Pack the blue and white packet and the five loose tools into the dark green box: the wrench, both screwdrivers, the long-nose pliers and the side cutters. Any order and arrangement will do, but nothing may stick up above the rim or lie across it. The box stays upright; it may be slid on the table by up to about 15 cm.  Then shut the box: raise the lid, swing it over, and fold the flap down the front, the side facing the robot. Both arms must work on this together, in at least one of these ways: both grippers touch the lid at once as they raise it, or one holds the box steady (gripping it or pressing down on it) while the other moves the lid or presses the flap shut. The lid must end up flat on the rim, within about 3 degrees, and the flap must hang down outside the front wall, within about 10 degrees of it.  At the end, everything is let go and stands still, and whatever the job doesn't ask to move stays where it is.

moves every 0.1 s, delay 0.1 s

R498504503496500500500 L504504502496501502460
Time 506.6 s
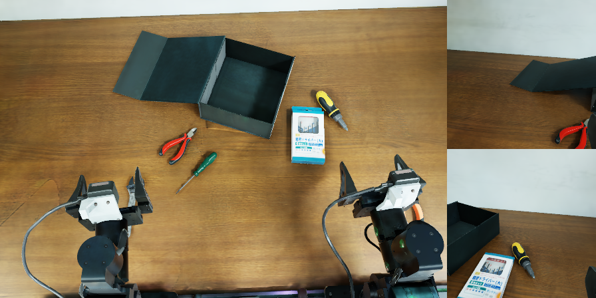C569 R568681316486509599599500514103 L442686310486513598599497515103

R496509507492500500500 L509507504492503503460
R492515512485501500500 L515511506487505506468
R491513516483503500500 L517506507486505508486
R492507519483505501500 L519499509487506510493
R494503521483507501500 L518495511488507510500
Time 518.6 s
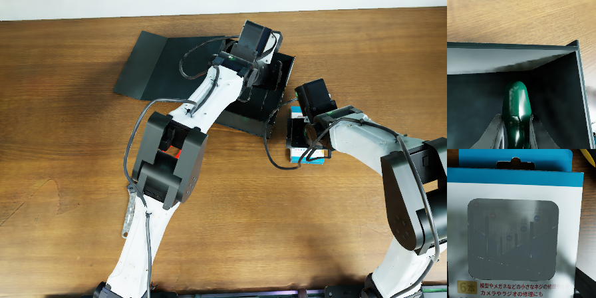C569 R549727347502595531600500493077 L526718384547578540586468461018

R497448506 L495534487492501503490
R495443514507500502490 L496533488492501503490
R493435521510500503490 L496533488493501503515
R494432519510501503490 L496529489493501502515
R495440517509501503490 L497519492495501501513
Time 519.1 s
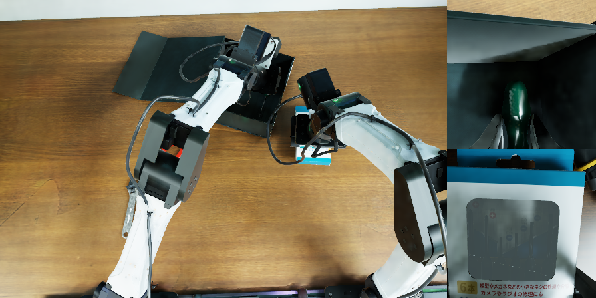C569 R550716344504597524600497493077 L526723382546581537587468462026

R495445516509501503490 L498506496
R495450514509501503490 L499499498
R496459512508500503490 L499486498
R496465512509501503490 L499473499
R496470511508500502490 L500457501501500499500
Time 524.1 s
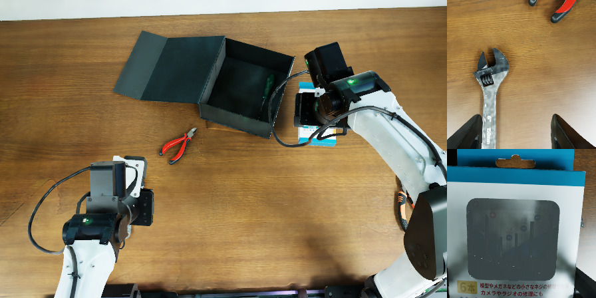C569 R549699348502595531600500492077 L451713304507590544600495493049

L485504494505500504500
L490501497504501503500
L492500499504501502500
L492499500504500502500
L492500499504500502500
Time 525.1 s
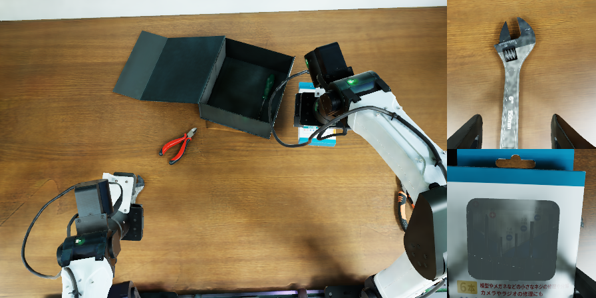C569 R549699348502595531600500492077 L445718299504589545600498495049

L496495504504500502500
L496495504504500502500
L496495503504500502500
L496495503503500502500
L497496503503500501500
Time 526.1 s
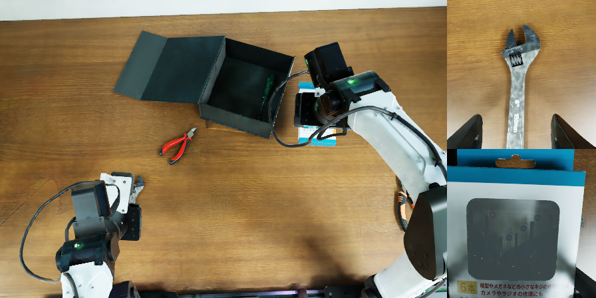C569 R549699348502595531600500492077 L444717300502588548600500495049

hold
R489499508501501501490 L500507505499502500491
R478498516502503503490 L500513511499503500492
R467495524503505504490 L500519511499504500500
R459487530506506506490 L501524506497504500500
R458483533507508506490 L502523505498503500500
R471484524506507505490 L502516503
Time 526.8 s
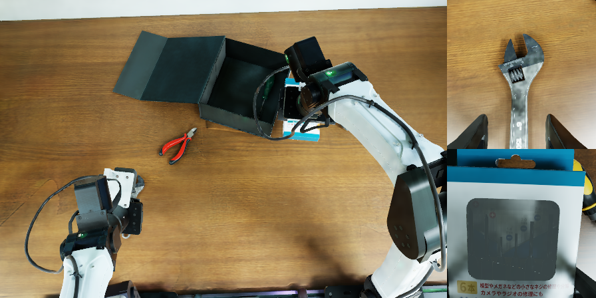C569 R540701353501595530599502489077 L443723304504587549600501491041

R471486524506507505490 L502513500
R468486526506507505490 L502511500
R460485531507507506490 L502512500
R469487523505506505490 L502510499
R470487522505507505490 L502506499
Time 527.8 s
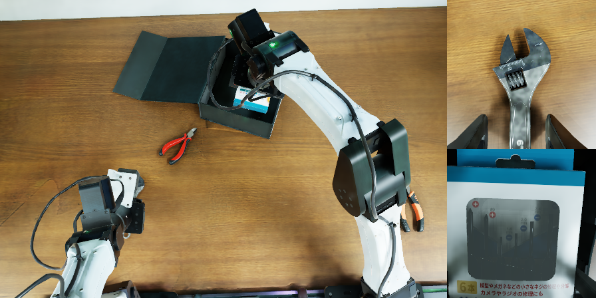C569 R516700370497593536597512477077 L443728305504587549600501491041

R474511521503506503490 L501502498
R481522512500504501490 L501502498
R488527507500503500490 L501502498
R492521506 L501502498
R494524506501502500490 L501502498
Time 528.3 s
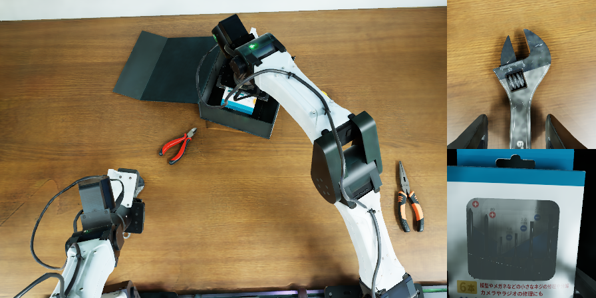C569 R510711374498594534595512472077 L443728305504587549600501491041

R497534502498501499490 L501502498
R497533501 L501502498
R498531500 L501502498499501500460
R498524503 L501502498499501500460
R497513504 L501502498499501499483
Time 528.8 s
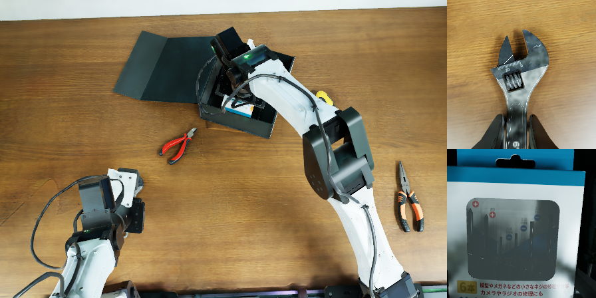C569 R509723375500595533595510471077 L443728306504587549600501490017

R498507503 L501501498499501499484
R498503502 L501501497499501499484
R498502502 L502501498499501499484
R498502502501501500514 L502489498
R498502502501501500513 L502477499
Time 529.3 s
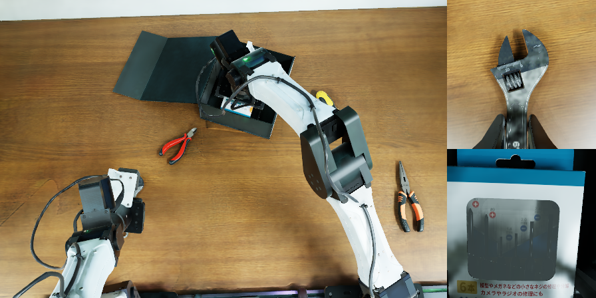C569 R509725375499594533595511471077 L443728305505587548599501490016

R498501502501501500511 L501462506
R499500501 L499449517506499502490
R499498501 L498441528511499503490
R498484502 L500434531512498503490
R498472503 L502432528510497503490
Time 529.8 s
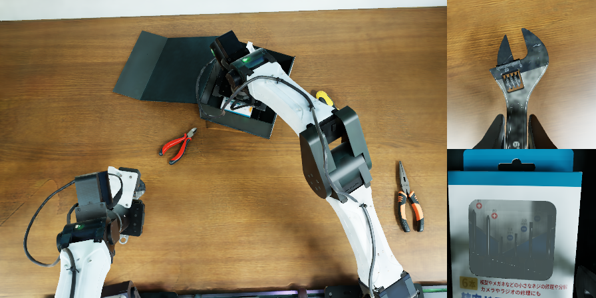C569 R509725376500595533595510470088 L446719301508591540599497487016

R497457505503500502500 L500440527510496503490
R496450507505500503500 L497451525510495503490
R498447505505499503500 L495462518509495503490
R499438506508498505500 L495470515508496503490
R501433505511497506500 L494475515508496503490
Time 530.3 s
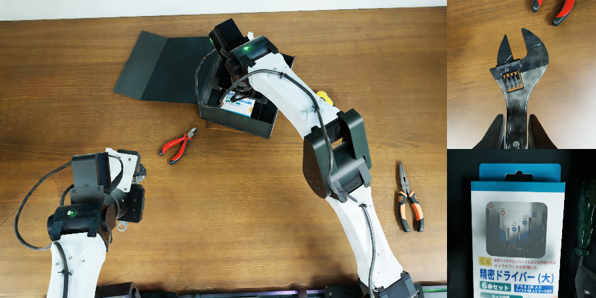C569 R509716376500595532595510470088 L448705306509591541599496486016

R503426503512496506500 L494478514508496503490
R517437498509490503469 L494479513507496503490
R531455494506485500469 L495479513507496503490
R537474492502484498485 L495479513508497503490
R541485491500482497500 L495483510507497502490
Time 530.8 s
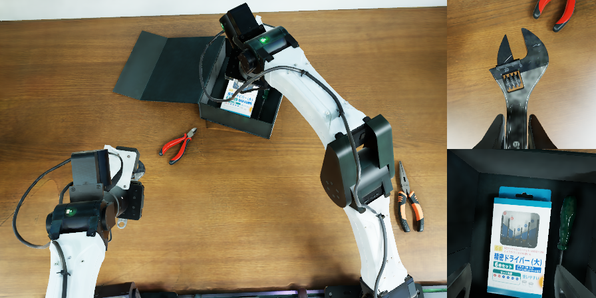C569 R514701376495592540597514478058 L448703307508590543599498487016

R538488489500479497500 L496489506505498502490
R531485488500479498500 L498493505503499501490
R532483489501478499500 L499496504
R533482490502477499500 L500498502
R531483489501478499500
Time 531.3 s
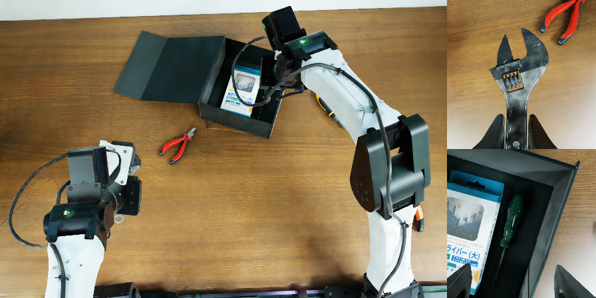C569 R531705373494594534600508496058 L447700309505588547599500490016

R532484490502477499500
R533486489502476500500
R530486489502477500500
R530489490503477500500
R529492490503476500500
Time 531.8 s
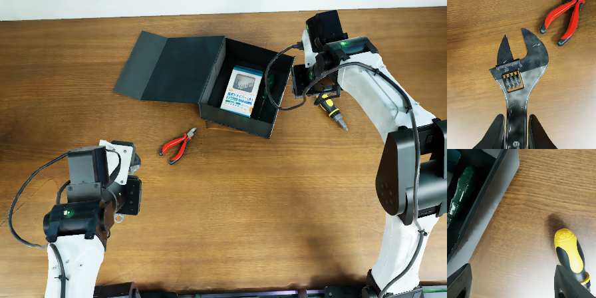C569 R546707371492595530599504515058 L447700309505588547599500490016

R528494489503477500500
R526496491503479500500
R520497493504481501500
R514496494504483502500
R510494494504485502500
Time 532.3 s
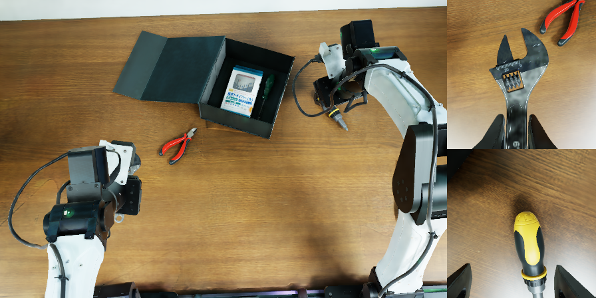C569 R560713368488596525593502536058 L447700309505588547599500490016

R507492495504487503500
R504490497504490503500
R502489498504492503500
R501490498504493503500
R502492497503493503500
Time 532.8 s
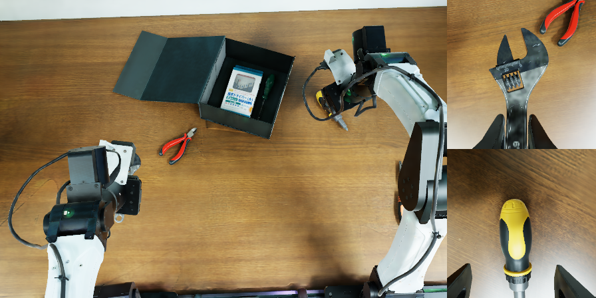C569 R564716367486596525589501545058 L447700309505588547599500490016

R503493497503494503500
R503493498503494503500
R502494497503494503500
R500493497503495503500
R498491497502496503500
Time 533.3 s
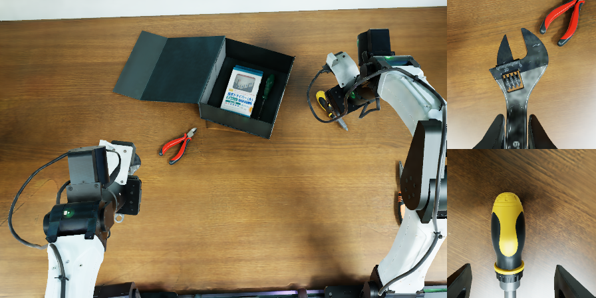C569 R566717367486596525587500549058 L447699309505588547599500490016

R497490498502497504500
R497489499502497504500
R497489499502497504500
R497489499502497504500
R497489499502498503500
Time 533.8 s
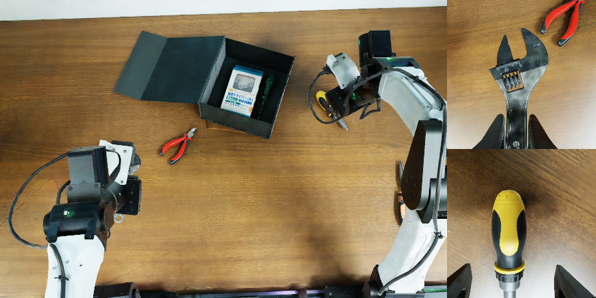C569 R566718366485596525587501550058 L447699309505588547599500490016

R498489499502499502500
R498491499
R499495498
R500500498
R501502498
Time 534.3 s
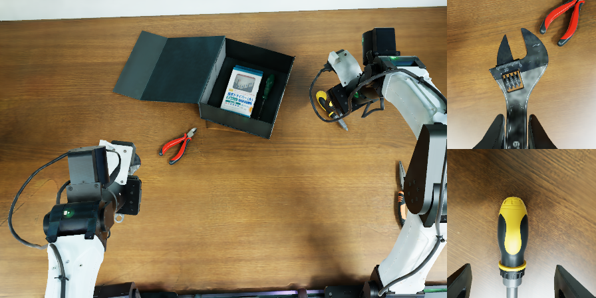C569 R565714367482595527586502551058 L447699309505588547599500490016

R501502499
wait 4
R496507505 L509500509
R492513510 L518499517500501500490
R491521512 L526499525499501500490
R492529513 L527498528499499500490
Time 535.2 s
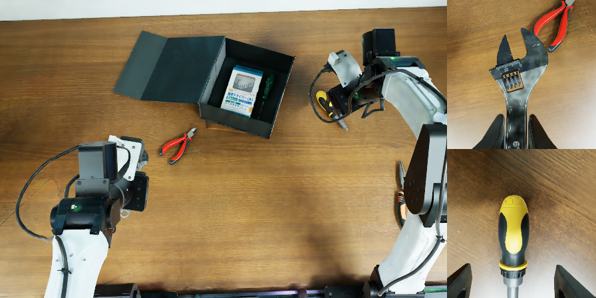C569 R565715367482594527586502551058 L451699312507587548599501484016

R491534511 L526498530
R491531507 L525498530499497499490
R492527504 L526499530499497499490
R494525502 L527499530499497500490
R495523499497500499500 L517500521499496500490
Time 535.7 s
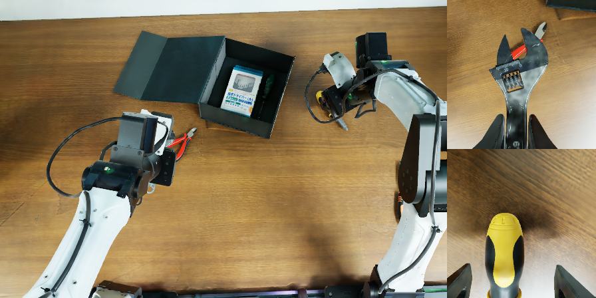C569 R564722371481594529586501551058 L464699325509588547598501480016

R495521498496500499500 L517500522499496500490
R494518498497500499500 L520499525499497500490
R495516499 L528499530499499500490
R495516499 L518500521
R495516498 L518501522
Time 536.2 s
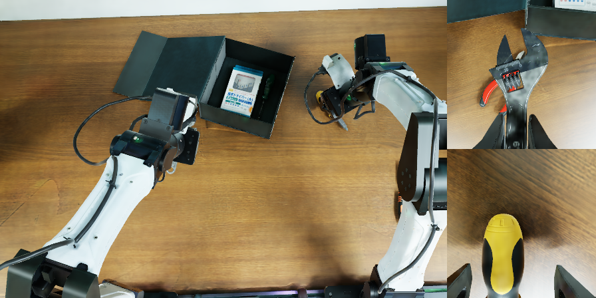C569 R564723371481594529586501551058 L474698335510588546597500478016

R495514498 L521501525500498500490
R498508499 L528501530500499500490
R500503500 L518502520
L518502521499498501490
L521501525499499501490
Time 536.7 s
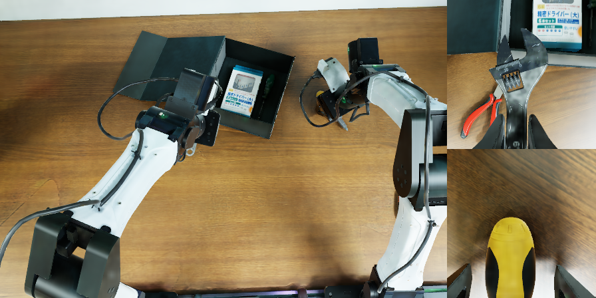C569 R563727370482595526586502551058 L484697344512587547597500475016

L528502530
L518506518
R500500500500500500460 L517506518498499501490
R500499500500500500460 L520505522
R500499500500500500464 L527504529498500501490
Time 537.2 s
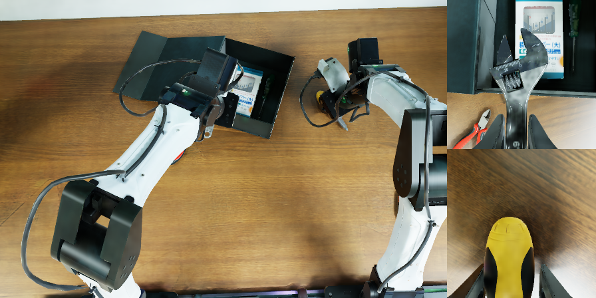C569 R563727370482595526586502551033 L494696354513587547596500473016

R500499501500500500471 L519506519
R500499501500500500471 L518507518
R500499501500500500471 L521506521498499501490
L529505528499500501490
L519508518
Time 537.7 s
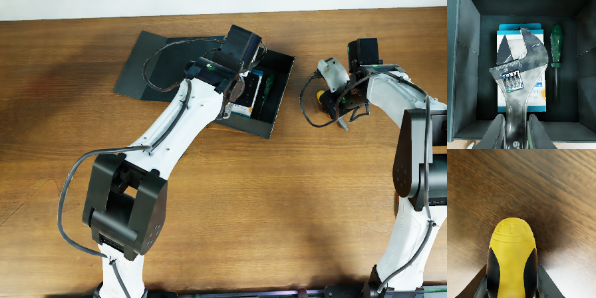C569 R563727370483595526586502551030 L504695365515587547595500470016

L518515518
L519520521497499501490
L521523523
R500490501 L514537513497499502490
R500480501 L507546505497499502490
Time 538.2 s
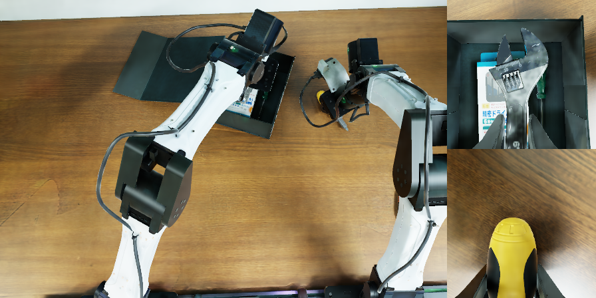C569 R563727370483595526586502551030 L514698374516587547595500467016

R500476504 L502542502498499501490
R497463508504500501490 L496549495495498503490
R495449512506500501490 L494556493494498504490
R494443513507500501490 L494556493494498504490
R490434516509500501490 L493552494493498504490
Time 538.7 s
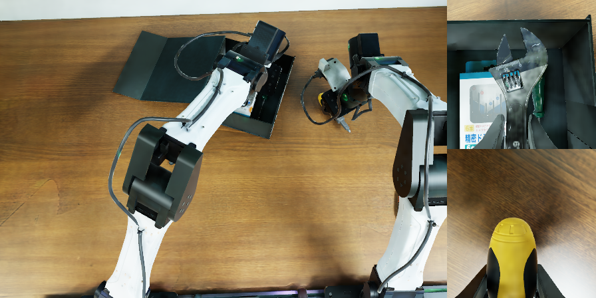C569 R563723367483597518586506551030 L516708377518585550594500467016

R488429516510500501490 L493547495494498504490
R489436515510500500490 L493538496495498503490
R491443513510500500490 L492531494495498503490
R493449510509500500490 L492527493495498503490
R495459508508500500490 L492524494495498503490
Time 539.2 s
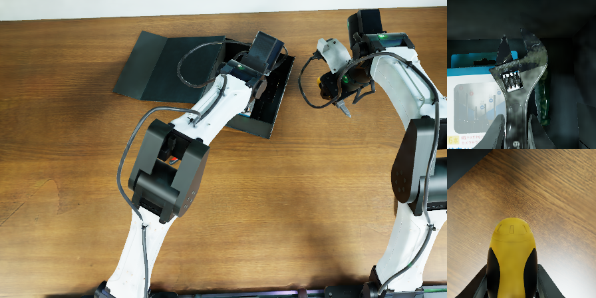C569 R559709370483597520586505551030 L517716378517586549594500467016

R497464508508500501490 L492524494495498503490
R498469506508500501490 L492524493495498503514
R499471505507500501490 L492523494495498503514
R499471505507500501490 L492519494496498503512
R499471506507500501490 L494514495497499502500
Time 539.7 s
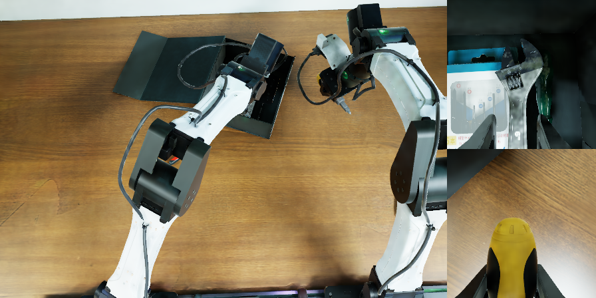C569 R559706370483596520586505551030 L516718377516587547594500467029

R499474506507500501490 L496495497
R499482504505500501490 L498478499
R499494501 L499462501
L503445508503499498500
R499504500 L504437510504499497500
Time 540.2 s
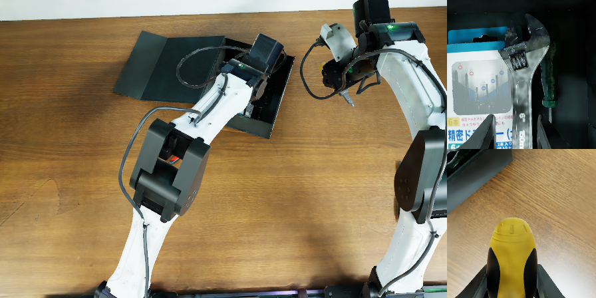C569 R558698372482595527586502551030 L514717374513590542594502467029

R499504500 L503449509505499497500
R499504500 L496452503505501497500
R499504500 L487454493503503498500
R499504500 L483446491503504497500
R499504500 L474449486504506496521
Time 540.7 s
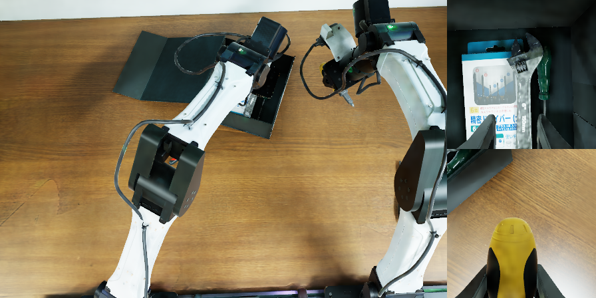C569 R558698372482595527586502551030 L514708374512590541594502467029

R499503500 L466464480503508497521
R499503500 L463479474502510498510
R500503500 L474485481501509498500
R500503500 L476485480501511498500
R500503500 L475483478502512497500
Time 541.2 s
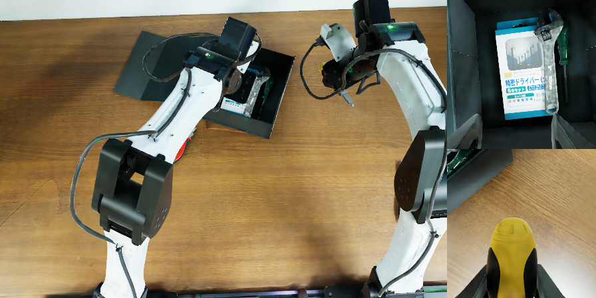C569 R558698372482595527586502551030 L501699367515590541592503460050

R500503500 L468483473502513497500
R500503500 L476480482503510496500
R500503500 L478484482503511496500
R500503500 L477491478503512496500
R500503500 L470496472502512497500
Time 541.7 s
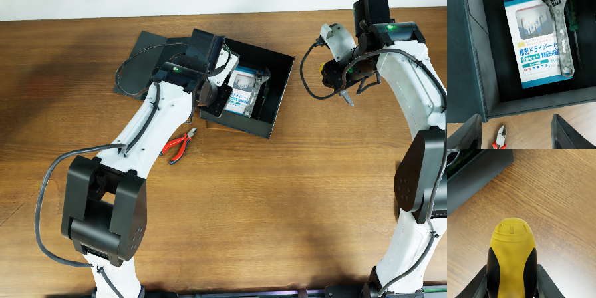C569 R558698372482595527586502551030 L490699358520590539587502451050

R500503500 L479491481503510497500
L483496483503511496500
L483504482504511496500
L476513476502511496500
L484505482502509497500
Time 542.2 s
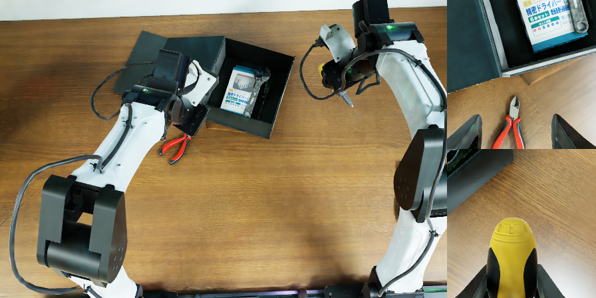C569 R558699372482595526586502551030 L479704350524590537583501444050

L489505486503509497500
L493505490504508496500
L491508488503507496500
L492507490503506497500
L494502492503506497500
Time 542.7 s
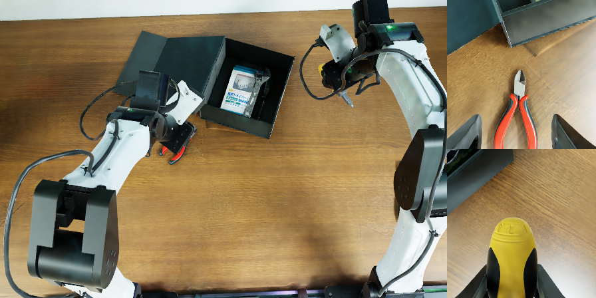C569 R558699372482595526586502551030 L472713345527590535579500438050

L497497494503505496500
L498495496503504496500
L499495497503504496500
L498496496503504497500
L498497496503504497500
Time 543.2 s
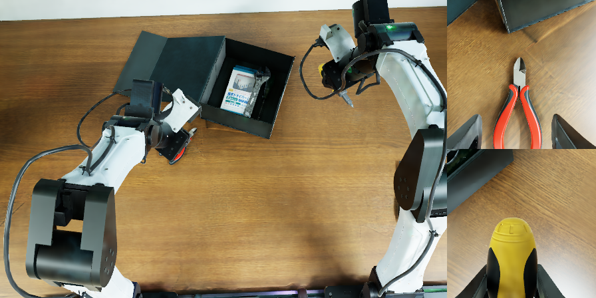C569 R558699372482595526586502551030 L470716343528590534577500436050

L498498496502503497500
L498497496502503496500
L499496497502503496500
L500494498502502496500
L502493499502502497500
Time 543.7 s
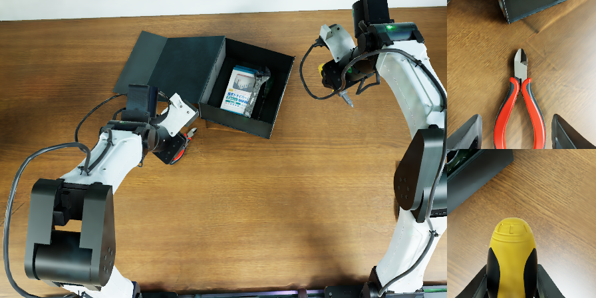C569 R558699372482595526586502551030 L469718342529589534576500435050

L502492499502502497500
L501493499502502497500
L501493499502502497500
L501492499502501497500
L502492500502501498500
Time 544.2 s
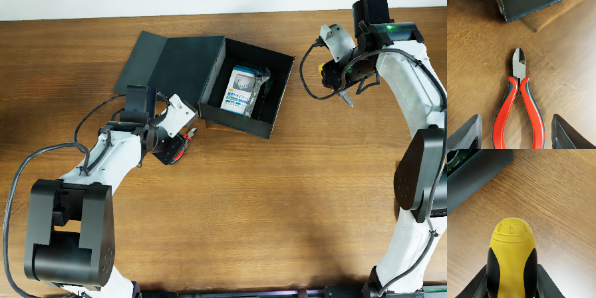C569 R558699372482595526586502551030 L469719341530589534575500434050

L501495501
L500498500
hold
hold
hold
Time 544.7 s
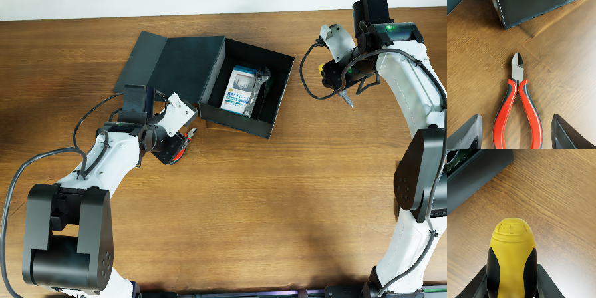C569 R558699372482595526586502551030 L469717341533588535574499433050

R493499502500505501490 L505504506
R486499505501509502490 L511508512
R475498510501516504490 L512521513
R469499512501522506490 L512534512
R467498515501526507490 L509534508497499501500
R467495518502529508490 L506532501496498501500
